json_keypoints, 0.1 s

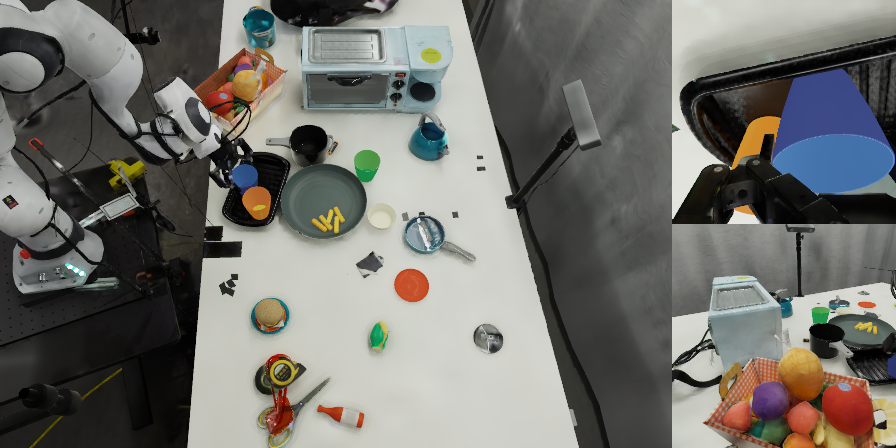R 479 60 69, 33 -37 -87, 74 67 0, 78. Camera 447 -711 1207, 17 42 -89, 93 -36 1
{"arm": {"points": [439.3, 104.5, 172.9, 443.0, 27.5, 68.8, 515.8, 93.1, 68.9]}}

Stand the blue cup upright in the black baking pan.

{"arm": {"points": [442.0, 105.0, 172.6, 461.1, 41.3, 68.7, 504.0, 80.1, 68.9]}}
